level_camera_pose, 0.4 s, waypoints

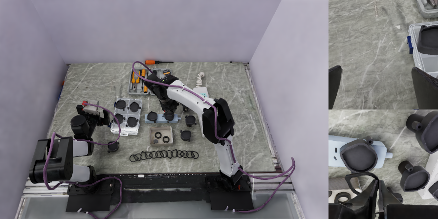R 51 849 520, 19 92 35, 94 -28 22, 3. L -312 863 523, 12 18 98, 99 8 -14, 88. Camera 953, 1 85 52, 100 -1 0
R513712380519592535594472522003 L422716381512518598599508486088

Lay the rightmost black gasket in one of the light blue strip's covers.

R512711383520590538592469524000
